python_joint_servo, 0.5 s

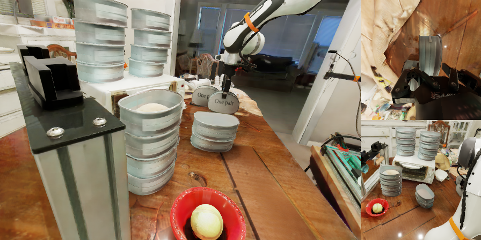R joints -28 33 -8 -102 10 136 -56, 538 -382 95, 1 2 -100, -23 97 2, 75. Camera 443 549 363, 29 -85 -44, -92 -37 10
arm.servo_j([-0.496, 0.572, -0.140, -1.781, 0.170, 2.366, -0.970])
arm.gripper.move(0.075)

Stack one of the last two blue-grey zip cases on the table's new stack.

arm.servo_j([-0.492, 0.570, -0.150, -1.788, 0.149, 2.369, -0.969])
arm.gripper.move(0.016)
